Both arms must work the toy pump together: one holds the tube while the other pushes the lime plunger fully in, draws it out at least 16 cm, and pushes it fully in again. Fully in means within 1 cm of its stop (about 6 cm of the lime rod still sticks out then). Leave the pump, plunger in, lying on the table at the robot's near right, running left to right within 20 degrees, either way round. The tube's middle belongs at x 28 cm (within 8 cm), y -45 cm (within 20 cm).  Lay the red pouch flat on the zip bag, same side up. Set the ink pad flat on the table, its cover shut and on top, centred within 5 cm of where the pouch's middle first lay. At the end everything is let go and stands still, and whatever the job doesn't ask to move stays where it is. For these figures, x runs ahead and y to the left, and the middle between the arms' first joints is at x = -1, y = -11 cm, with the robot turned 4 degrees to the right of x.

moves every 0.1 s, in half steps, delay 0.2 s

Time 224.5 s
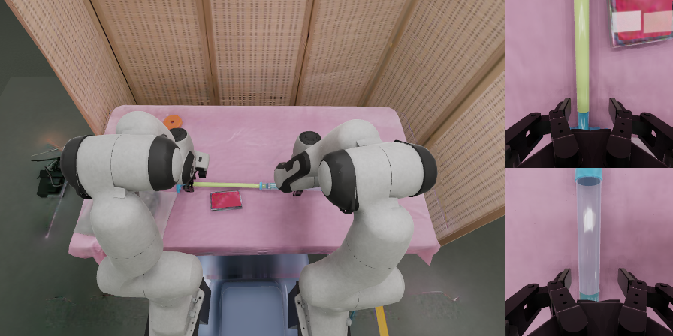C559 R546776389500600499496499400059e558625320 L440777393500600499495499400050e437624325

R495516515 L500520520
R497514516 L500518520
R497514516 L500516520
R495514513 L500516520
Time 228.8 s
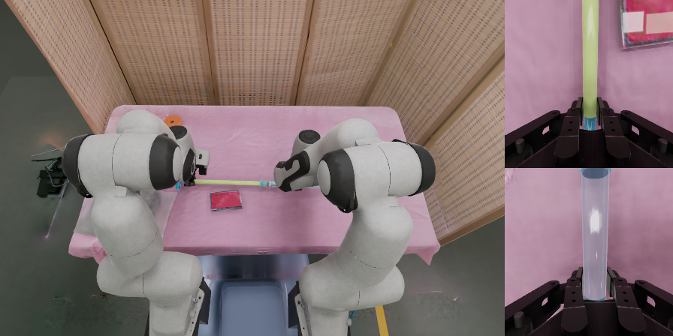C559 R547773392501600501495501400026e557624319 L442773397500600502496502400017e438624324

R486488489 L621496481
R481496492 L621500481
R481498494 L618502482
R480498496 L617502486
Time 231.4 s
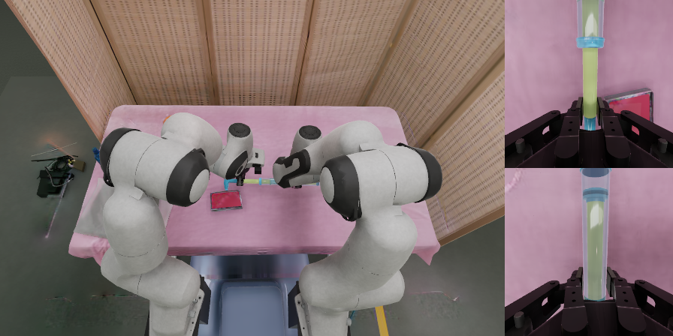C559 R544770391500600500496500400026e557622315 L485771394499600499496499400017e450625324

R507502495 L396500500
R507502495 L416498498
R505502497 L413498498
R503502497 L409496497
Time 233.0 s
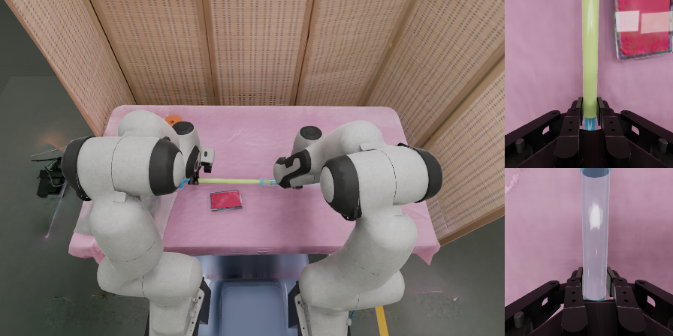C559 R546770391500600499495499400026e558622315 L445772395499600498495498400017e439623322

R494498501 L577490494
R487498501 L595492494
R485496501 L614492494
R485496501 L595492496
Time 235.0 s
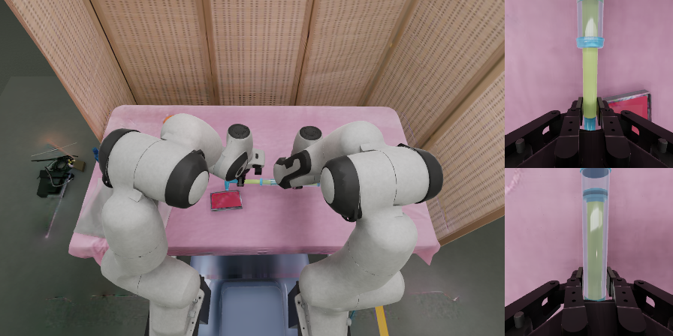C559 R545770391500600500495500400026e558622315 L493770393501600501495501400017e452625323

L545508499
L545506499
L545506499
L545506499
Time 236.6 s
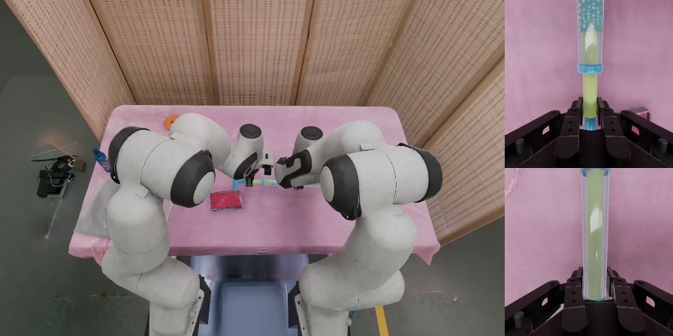C559 R546770391500600499495499400026e558622316 L499771393500600501495501400017e455626325

R492496500 L517504497498498500534
R492496500 L517504497498498500533
R496496499 L506506499498498500524
L492506500498500502515
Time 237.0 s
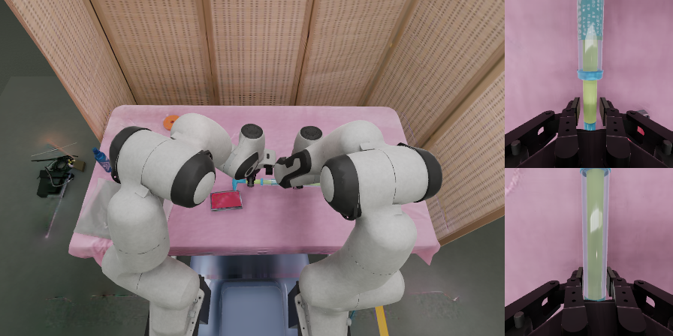C559 R545770391500600500496500400026e558622316 L502770393500600501495501400036e455626325

R507498497 L485504501498500502506
R507498497 L485502503
R507498497 L487500505
R507498497 L491498504
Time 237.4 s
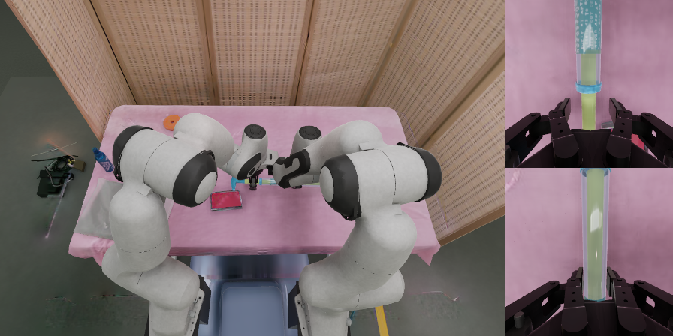C559 R545770391500600500496500400026e557622316 L503771392500600500496500400051e456627326

R507498497 L493498503
R507498497
R505498497
R503498497
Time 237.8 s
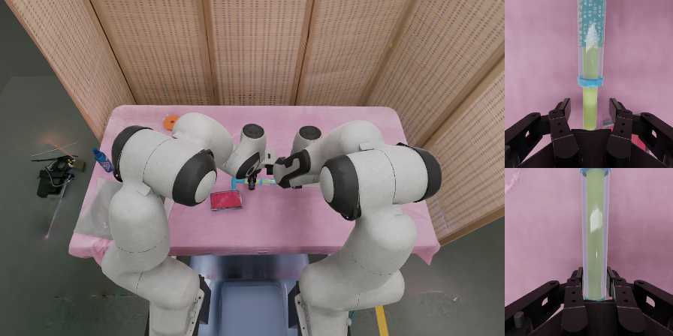C559 R545770391500600500495500400026e557622316 L501771393500600500497500400051e455627326

L496468499
L494438499
L494430499
L485410495
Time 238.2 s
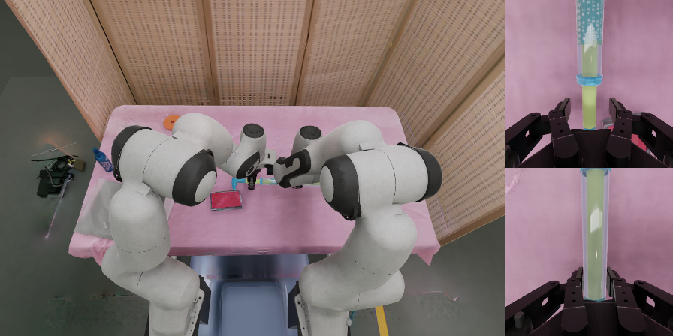C559 R545770391500600500495500400026e558622316 L501770393499600499495499400051e455626324

L478402489
L469398483
L474420480
L455436470500494498534
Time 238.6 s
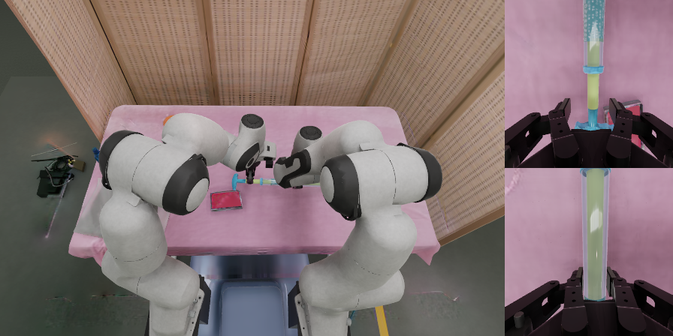C559 R545770391500600500495500400026e558622315 L498756395499600499495499400051e451622317

L437450462500488498534
L419456456500484498530
L433466461500488498521
L427468460503488497512
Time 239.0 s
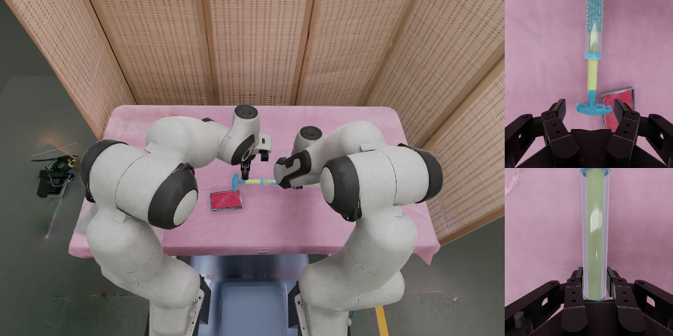C559 R546770391500600500495500400026e558622315 L491749393499600499500499400077e446618309

L421472457503488497500
L410474452501486496500
L425478457500488498500
L423478457502488498500
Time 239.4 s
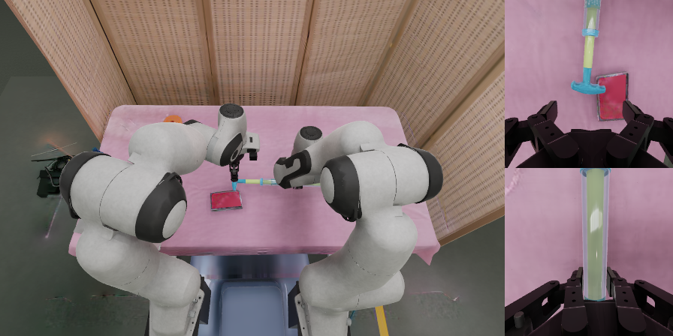C559 R545770391500600500495500400026e558622315 L482746391499600499505499400084e443617302

L423476457502488498500
L414476453502486498500
L429480460503490497500
R510500484 L425478459503488497500
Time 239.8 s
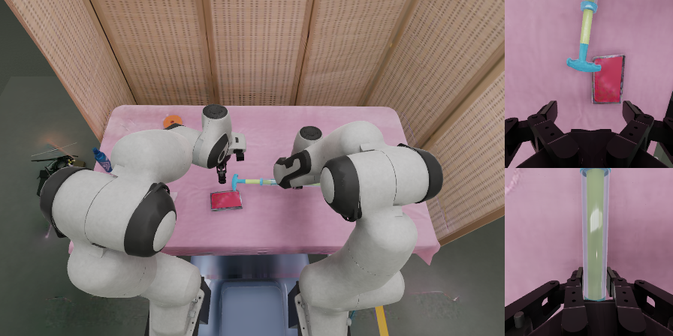C559 R545770391500600500495500400026e558622315 L469743387499600499512499401084e439615294

R519500467500498500490 L421478457502488498500
R529498451 L412478454502486498500
R526496456 L429482460502490498500
R529492449502496500490 L425480459504490499500
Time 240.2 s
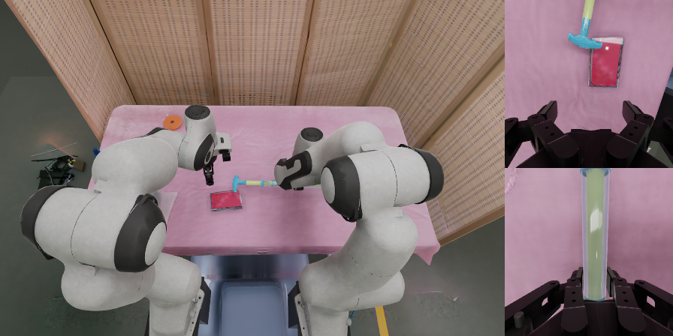C559 R548771387500600499496499400026e558621313 L458740384500600499518499402084e436615287

R531490443 L421480458504490501500
R535490434 L411478456504488501500
R528490445 L428484462504490501500
R531490443502498500490 L426482462504490501500
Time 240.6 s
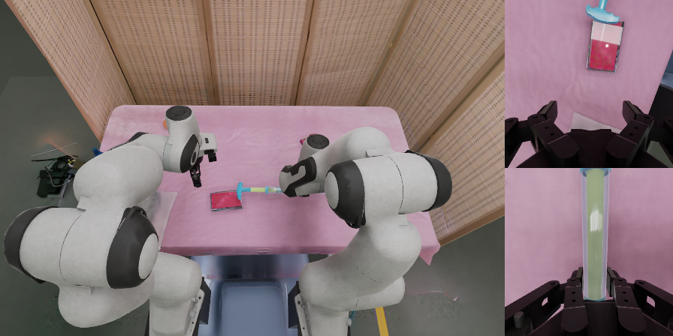C559 R552771381500600499498499400026e559620309 L448738381500600499523499403084e434615280

R533490442 L423482459502490500500
R539490435502498500490 L413482457502488502500
R532492446 L428486464504490501500
R529494449502498502490 L428486462504490501500
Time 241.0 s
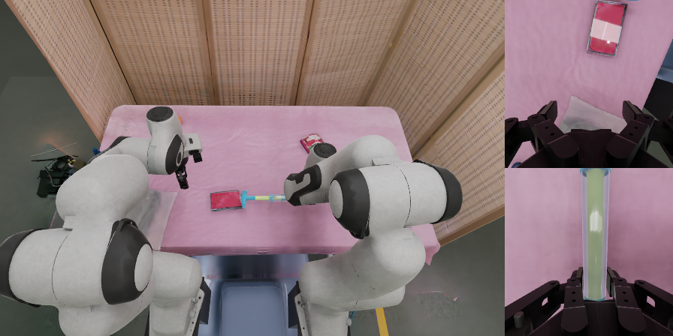C559 R556770372501600499500499400026e560618303 L437735378500600498529498404084e432616274

R527498453 L427486458504490501500
R529502451502498502490 L418484454502488502500
R523502462 L435486459503490503500
R518510471 L434486457504490501500
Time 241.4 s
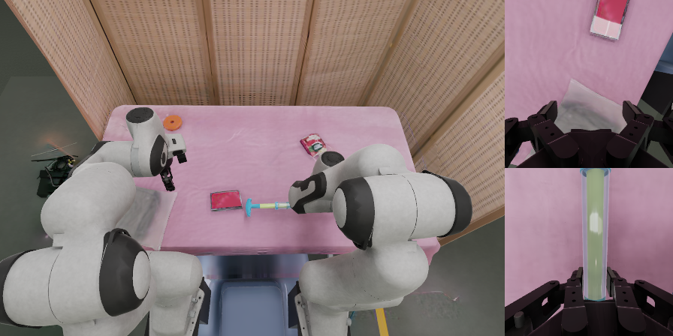C559 R561770364500600499501499400026e560617298 L424732374500600499536498407084e432618267

R512518480 L432486455504488501500
R512528484 L421486450502486500500
R508526490 L437490458504490501500
R508534493 L438488456504490501500
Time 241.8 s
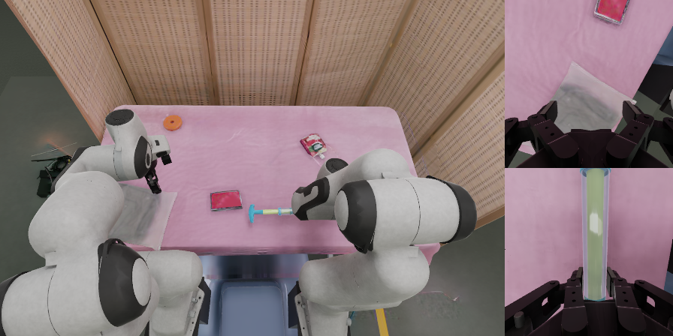C559 R562772361500600500502500400026e561616297 L414729370501600499541499409084e433619263

R506540499 L436488454503490503500
R506546501 L427486450502488502500
R506540501 L442488457502492502500
R505532503 L440486454502492500500
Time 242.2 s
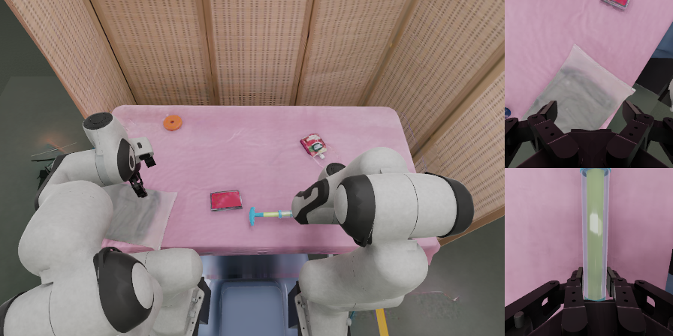C559 R563775359500600501502501400026e561617302 L402727364500600499548499412084e435621258

R507522506 L436484454502492500500
R506514510 L427482451502490502500
R506510511 L441484461502492502500
R506510511 L439482458502492502500
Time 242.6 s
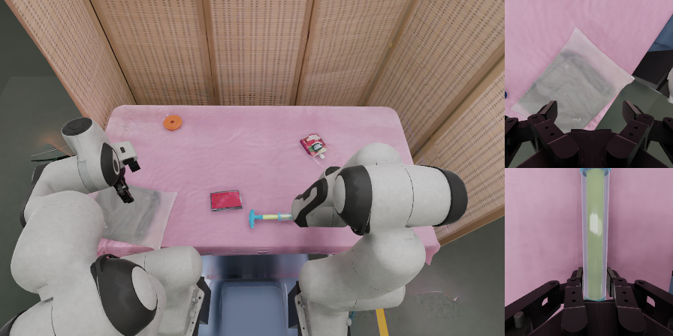C559 R563778358500600500502500400026e561618305 L394725359501600499551499414084e437622256

R506510510 L438482456502490502500
R503508507 L427480450502490502500
R499506504 L441482459502492500500
R498502502 L442482457502492500500
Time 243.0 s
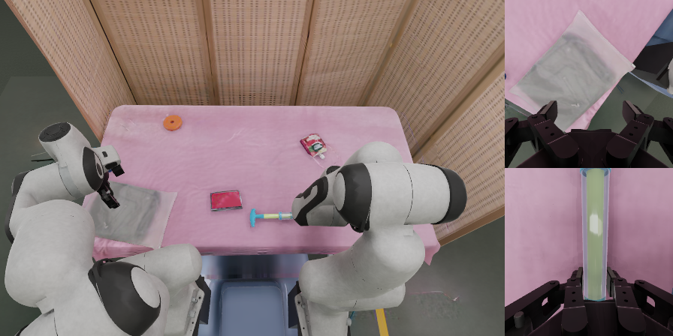C559 R564779360500600500501500400026e562619307 L382722352500600499557499418084e439623254

R496500501 L440482454502490502500
R496498499 L431480448500488502500
R496498499 L446484458500492502500
R496498499 L442484455500492502500
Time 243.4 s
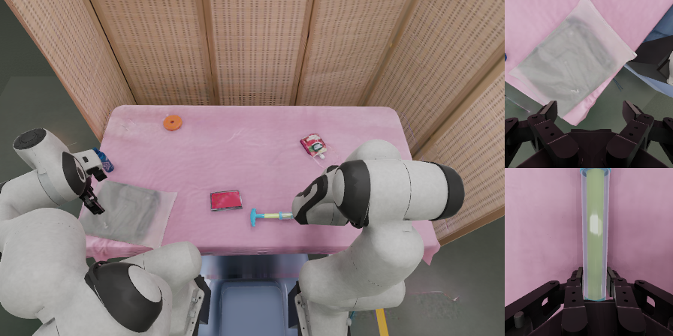C559 R564779360500600500501500400026e562619308 L374720347501600500561500421084e440623253

L439484452500490502500
L430482446500488502500
L444486457500492502500
L442488457500492502500
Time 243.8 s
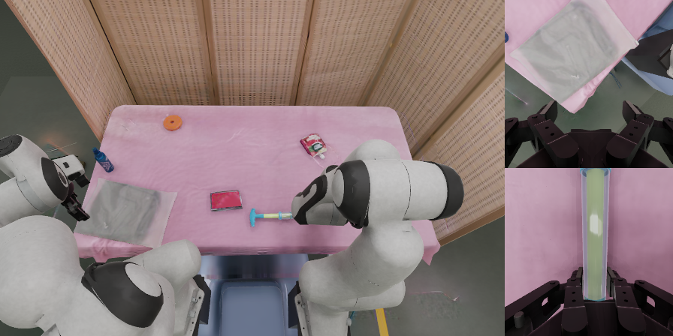C559 R563779360500600500501500400026e562619308 L365717340500600500565500424084e441623252

L443490459498492502500
L443492461498492500500
L446492464496492499500
L455496470496494501500
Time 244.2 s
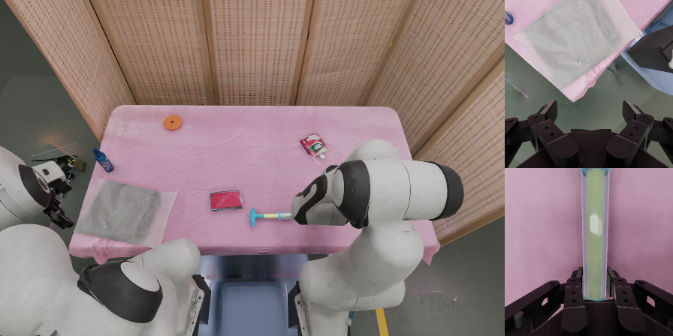C559 R563779360500600500501500400026e562619308 L356714333500600502569501428084e442623253

L462498476496496501500
L469500481
L475500484496498501500
L477500485
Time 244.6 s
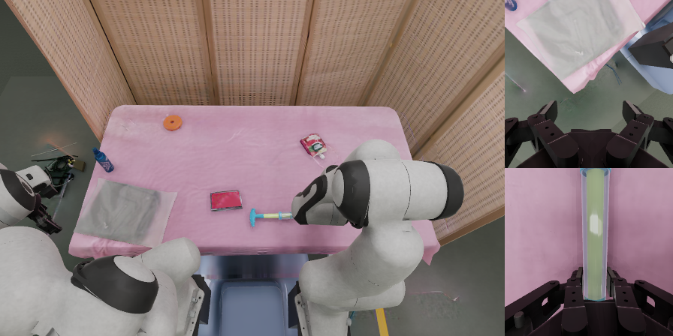C559 R563779360500600500501500400026e562619308 L351713330500600502571501430084e441623254

L479500485496498501500
L479500485
L479502485498498502500
L485502486
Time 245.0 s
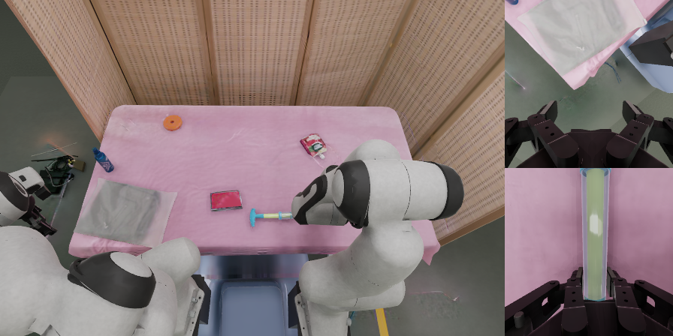C559 R563779360500600500501500400026e562619308 L348712328500600501573501431084e440622255

L488504491
L493504494
L495506497
L497506497
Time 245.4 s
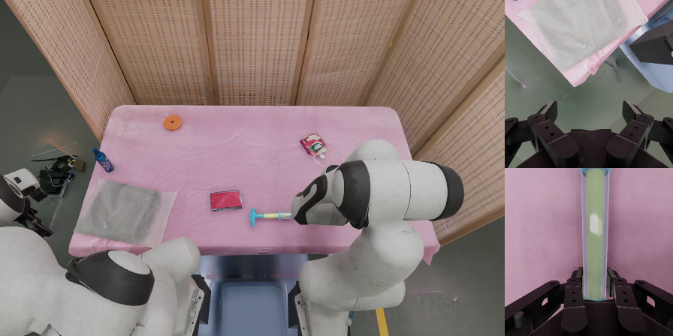C559 R563779360500600500501500400026e562619308 L347712327500600501573501432084e440622255

L497506497
L497504497
L496504499
hold
hold
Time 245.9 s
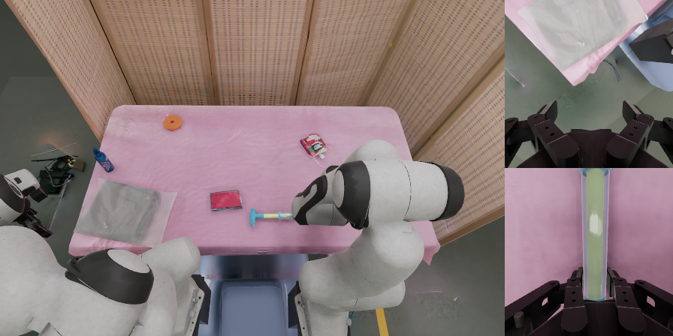C559 R563779360500600500501500400026e562619308 L347712326500600500573500431084e440622256

hold
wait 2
R500500500500500500533
R500500500500500500533
R500500500500500500533
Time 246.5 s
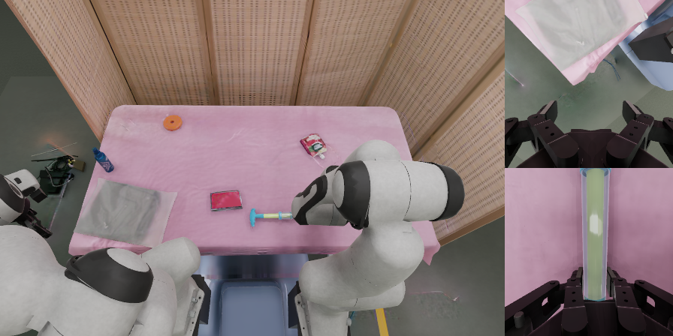C559 R563779360500600500501500400026e562619308 L346712326500600500573500431084e440622256

R500500500500500500525
R500500500500500500517
R500500498500500500508
hold
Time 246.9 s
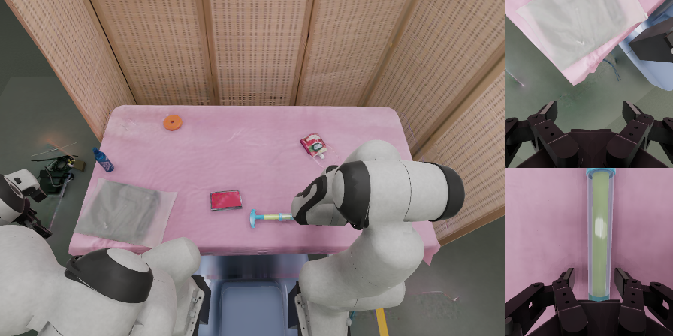C559 R563779360500600500501500400059e562619307 L346712326500600500573500431084e440622256

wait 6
R500464502
R500428502
R506404522498504500525
R510388541500510500525
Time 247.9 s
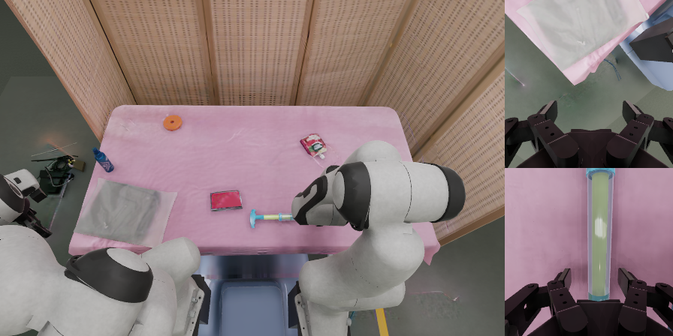C559 R563777360500600500501500400059e561618303 L346712326499600500573500431084e440622256

R516412561500526500522
R522444576498540500514
R529478586496546499506
R531502593494546501500
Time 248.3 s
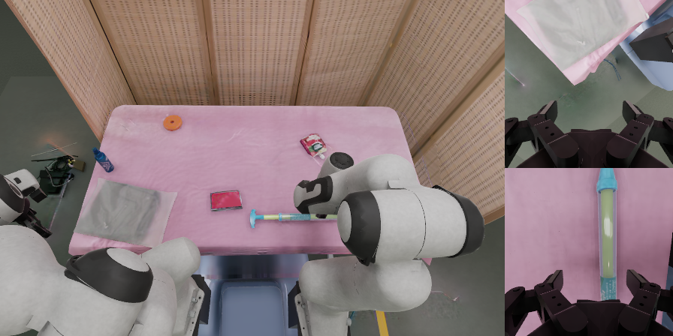C559 R565762369500600503488503401085e561616292 L346712326499600500573500431084e440622256

R527514584492538500500
R528522590490538500500
R529524594490538500500
R526522587490534500500
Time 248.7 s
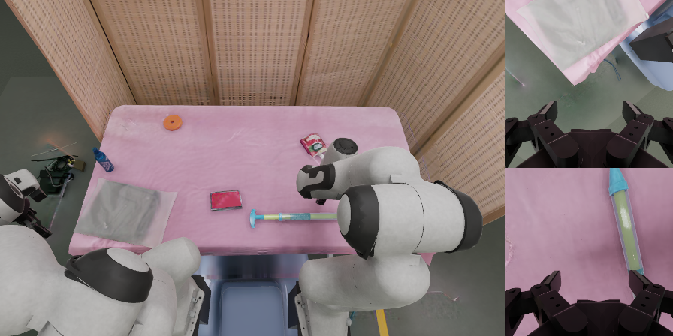C559 R567761378500600504469504405085e561616296 L346712326499600500573500431084e440622256

R529522592492536500500
R532522597492538500500
R532522587492534500500
R536522592492536500500
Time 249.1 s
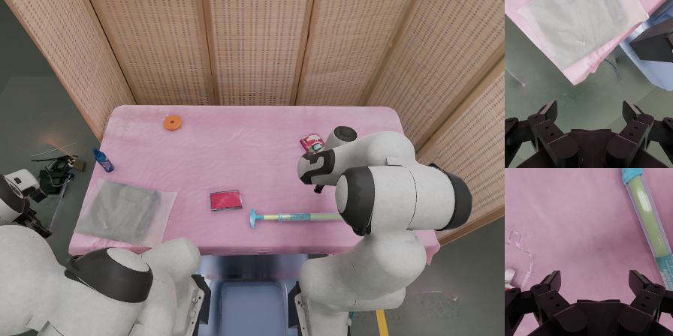C559 R569762390500600504452503413085e563619306 L346712326499600500573500431084e440622256

R539522596492538500500
R534520587492534500500
R535522593492536500500
R534522597492538500500
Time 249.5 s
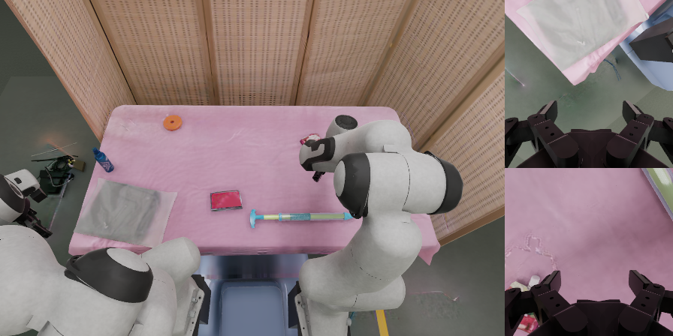C559 R573762402500600503436502423085e564622315 L346713326499600500573500431084e440622256

R530520590492536500500
R529520586492532500500
R522520576492528500500
R520520570494526501500
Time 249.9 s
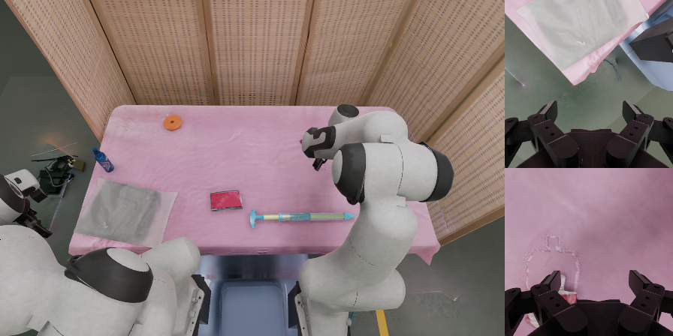C559 R577763415500600503422502437085e565627323 L346713326499600500573500431084e440622256

R518518561494522501500
R515516552494520501500
R512514539494514501500
R511514533494512501500
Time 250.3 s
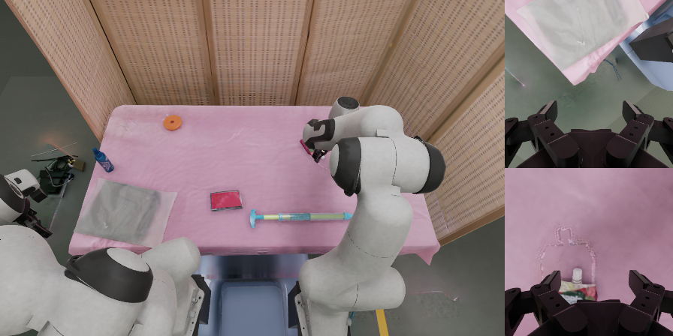C559 R578764422500600503416502446085e566630328 L346713326499600500573500431084e440622256

R510512529494510501500
R512512529494510501500
R512510529494510501500
R512512531494510501500
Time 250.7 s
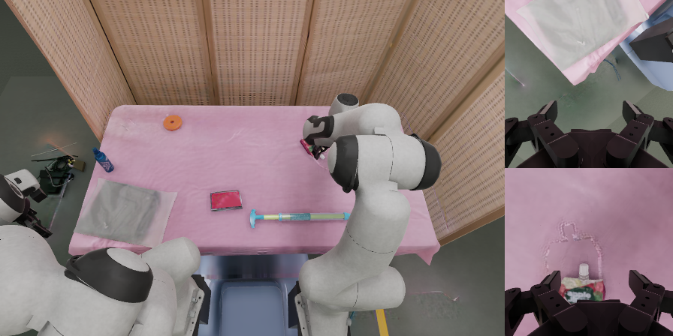C559 R579764424500600502414501449085e566631330 L346713326499600500573500431084e440622256

R511512527494508501500
R510512521494506501500
R509510514494504501500
R508510512
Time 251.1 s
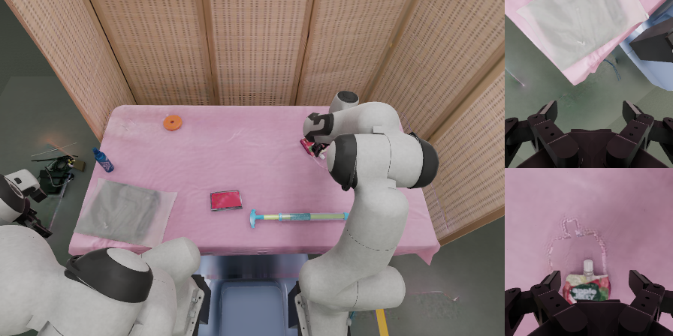C559 R579765427500600502412501452085e566632332 L346713327499600500573500431084e440622256

R508508510
R508508510
R506508510
R505508507
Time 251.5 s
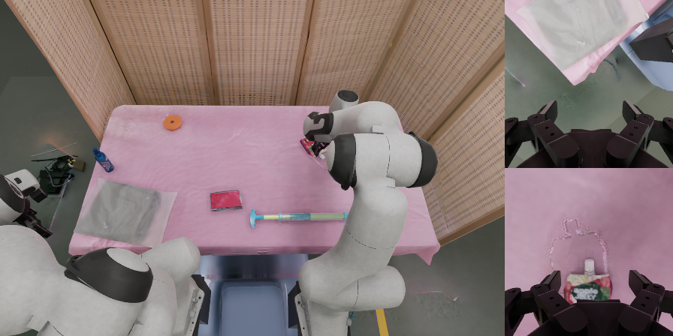C559 R580765428500600500411500453085e566634333 L346713327499600500573500431084e440622256

R503506505
hold
hold
R500496498
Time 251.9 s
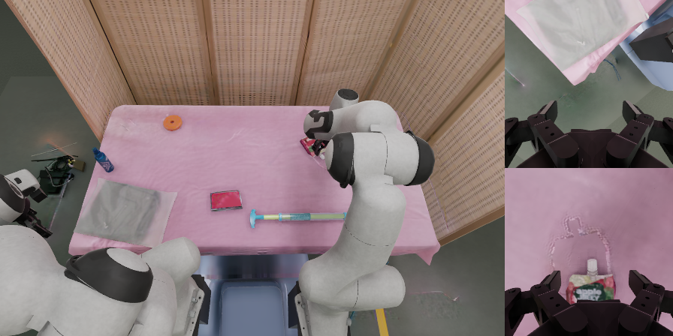C559 R580766429500600499411500454085e566635335 L346713327499600500573500431084e440622256

R498496498
R499496496
R499496496
R499496496
R501496496
R501496496
R501496496
R499496496
R499496496
R499498496
R499498496
R499500496
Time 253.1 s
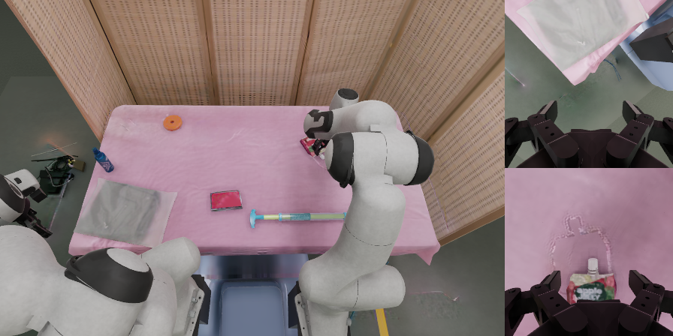C559 R580766429500600500411500454085e566635335 L346713327499600500573501431084e440622256

R499500496
R499502496
hold
hold
hold
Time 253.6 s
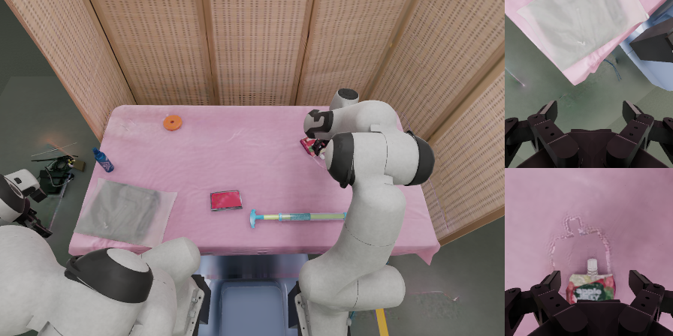C559 R580766428500600499411500453085e566634334 L346713327499600500573501431084e440622256

hold
hold
R501522504502500500462
R503540507502500500462
R503542507502500500465
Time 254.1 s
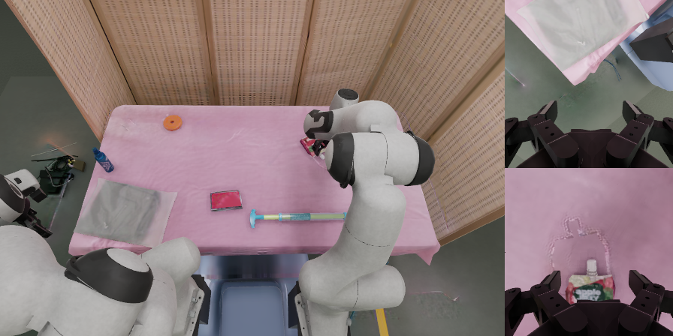C559 R580766428500600499411499454081e566635335 L346713327499600500573501431084e440622256

R504552511502500498474
R505554513502500498483
R505552515502500498492
R505542515
